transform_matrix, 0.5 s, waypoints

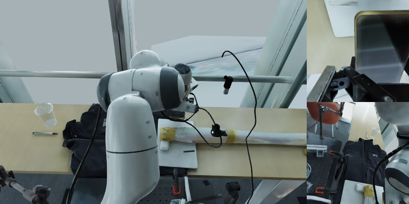R 703 -133 116, 27 -3 -96, 12 99 0, 77. Camera -135 -38 978, 71 4 -70, 5 -100 0
matrix: -0.956 0.124 0.268 0.703 0.120 0.992 -0.030 -0.133 -0.269 0.004 -0.963 0.116; gripper: 0.077

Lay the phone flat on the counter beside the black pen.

matrix: -0.830 -0.507 0.234 0.621 -0.486 0.862 0.142 0.062 -0.273 0.004 -0.962 0.134; gripper: 0.036
